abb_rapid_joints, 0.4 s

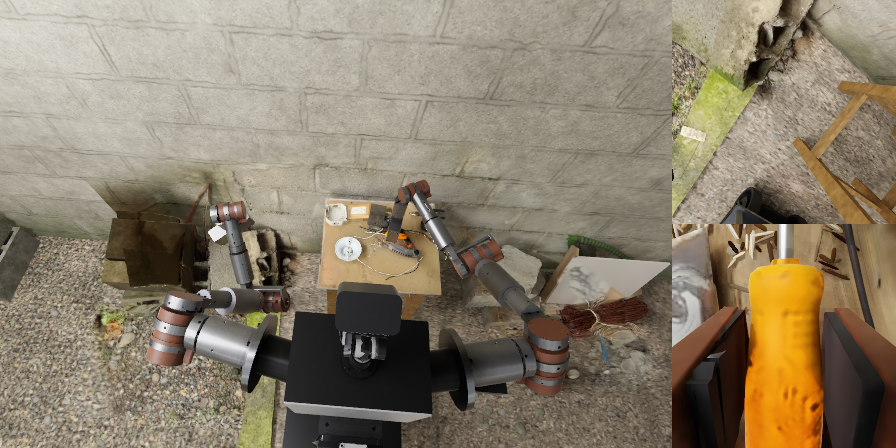R joints -39 90 68 -44 19 92 -52, 559 -144 43, 0 0 -100, 98 -18 0, 22. L joints -114 -108 74 -119 23 119 -26, 463 443 140, 29 -1 -96, 62 -76 19, 72. Camera -196 47 1411, 50 3 -87, 7 -100 1
T_ROB_R: MoveAbsJ [-38.6,89.8,68.1,-44.1,18.7,92.4,-52.3], vmax, fine, tool0;
T_ROB_R: g_MoveTo 22.1;
T_ROB_L: MoveAbsJ [-114.0,-107.6,73.9,-119.5,23.3,119.2,-26.0], vmax, fine, tool0;
T_ROB_L: g_MoveTo 71.9;

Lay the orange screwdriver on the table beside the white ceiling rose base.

T_ROB_R: MoveAbsJ [-44.0,83.9,66.1,-59.0,21.1,101.1,-50.2], vmax, fine, tool0;
T_ROB_R: g_MoveTo 0.0;
T_ROB_L: MoveAbsJ [-113.8,-107.9,74.2,-119.5,23.5,119.0,-26.1], vmax, fine, tool0;
